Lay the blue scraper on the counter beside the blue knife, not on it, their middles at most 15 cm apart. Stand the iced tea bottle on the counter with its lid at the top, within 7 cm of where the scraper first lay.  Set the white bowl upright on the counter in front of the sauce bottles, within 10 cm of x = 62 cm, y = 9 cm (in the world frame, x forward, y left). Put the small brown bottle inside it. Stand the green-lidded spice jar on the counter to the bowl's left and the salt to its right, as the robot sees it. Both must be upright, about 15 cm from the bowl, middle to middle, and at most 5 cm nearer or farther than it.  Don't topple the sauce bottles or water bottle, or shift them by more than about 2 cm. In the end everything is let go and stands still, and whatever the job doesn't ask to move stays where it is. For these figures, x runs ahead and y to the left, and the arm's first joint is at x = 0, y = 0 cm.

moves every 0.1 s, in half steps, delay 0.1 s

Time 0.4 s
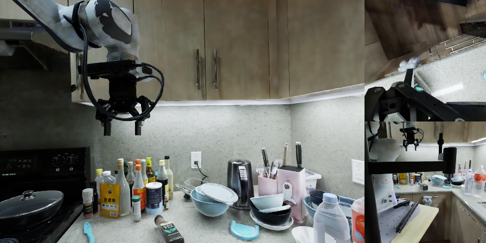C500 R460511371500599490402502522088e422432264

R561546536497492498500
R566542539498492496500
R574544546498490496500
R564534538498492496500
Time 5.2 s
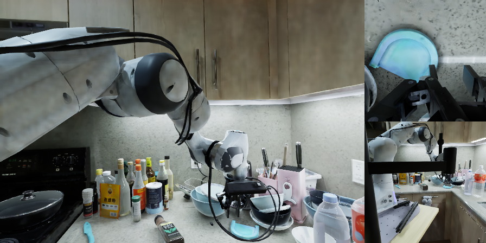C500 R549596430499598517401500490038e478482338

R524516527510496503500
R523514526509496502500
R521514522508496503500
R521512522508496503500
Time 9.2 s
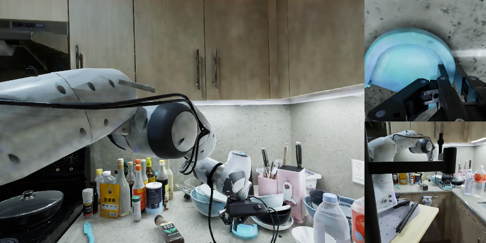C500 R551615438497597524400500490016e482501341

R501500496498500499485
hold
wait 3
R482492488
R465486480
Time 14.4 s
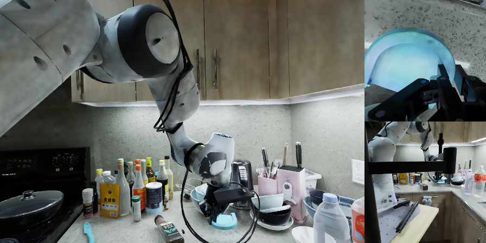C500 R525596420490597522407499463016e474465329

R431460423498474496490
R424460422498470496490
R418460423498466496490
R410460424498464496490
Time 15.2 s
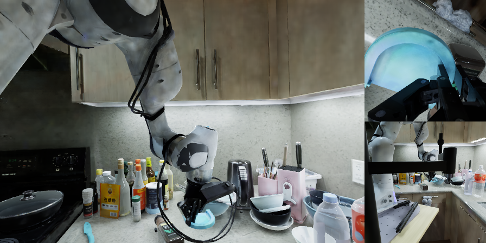C500 R503589408484597518424499435016e466451320

R406472448498464493490
R405474455498464493490
R404476460498464493490
R406478464498464493490
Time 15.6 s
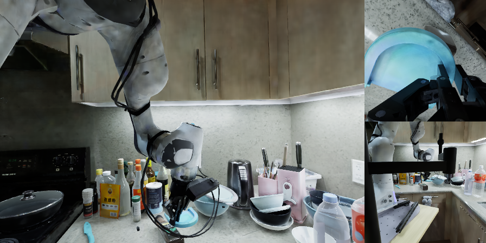C500 R489587405481597515437499423016e461447318

R405482468498464493490
R404484473496464492490
R405486475496464492490
R434486473496472492490
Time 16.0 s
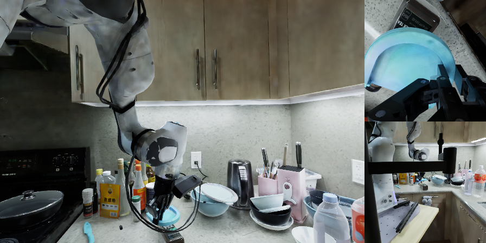C500 R474586405478597512451499413016e457445317

R436488475496472492490
R433490475496470492490
R421492478496466492490
R439492474496474492490
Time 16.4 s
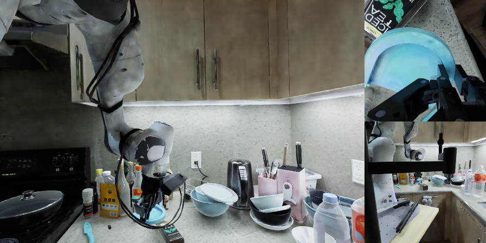C500 R462586407477597509464500407016e454444318

R436494475496472492490
R434496473496468492490
R425498476496464492490
R416502477496462492490
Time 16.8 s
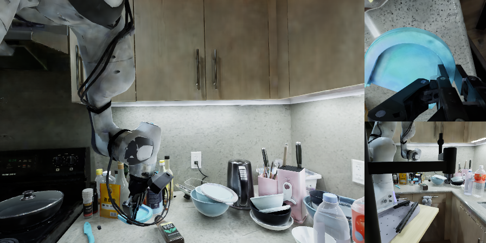C500 R451586408477597506477500403016e451444319

R412508476496460492490
R417512475496462492490
R417518475495462493490
R419524477495460493490
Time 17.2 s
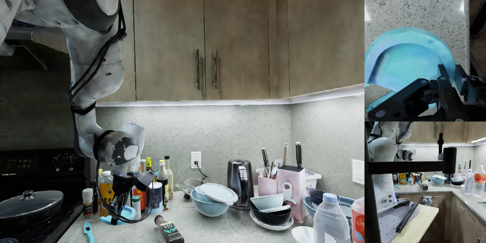C500 R438587408478597502493500400016e448444321

R425526479497462495490
R425532479497460495490
R425536482498460496490
R430536485498462496490
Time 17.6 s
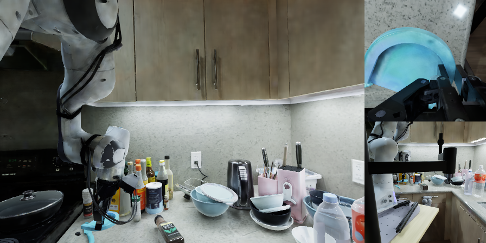C500 R423591406479598496514499401016e446446325

R427540488498462496490
R426542490500460497490
R432542492500462497490
R431546491501462496490
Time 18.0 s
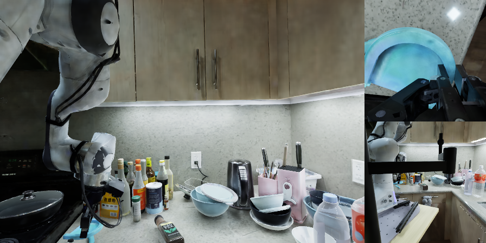C500 R412595404481598491530498405016e444449329

R434548493501464496490
R438546494501466496490
R460536499502474497490
R482540501502482497490
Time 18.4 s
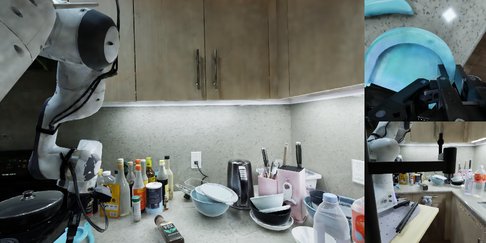C500 R399602402483598487548497412016e442454336

R498542503504488495490
R506544502504492495490
R504540501502492497490
R502534501502494497490
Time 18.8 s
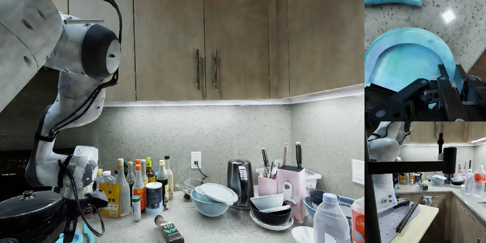C500 R397607402483598486552497415016e441457340

R502524501502494497490
R503522502504496495490
R506520502504496495490
R507522501504496495490
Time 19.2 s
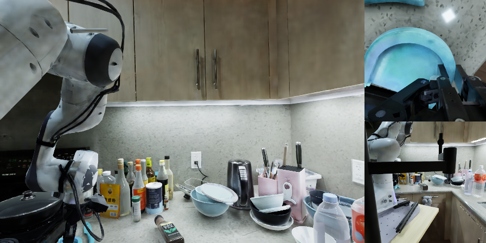C500 R396611402483597486553497415016e441460342

R507522501504496495490
R506518499504498495490
R506512499504498495490
R506506499
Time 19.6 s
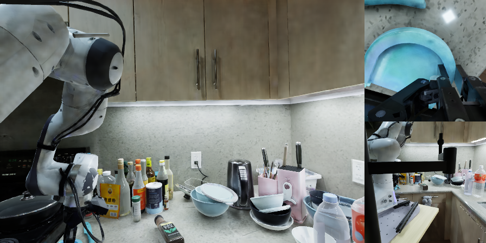C500 R396613402483598486554497416016e441462344

R507502501504498495490
R508502499504498495519
R508502499504498495519
R505500497501500496519
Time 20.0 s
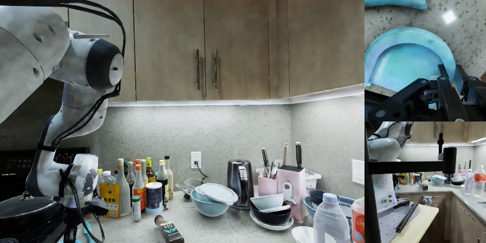C500 R396614402483598486554497416016e441462344

R504500495501500496510
R501498496
R501498496
R501496496
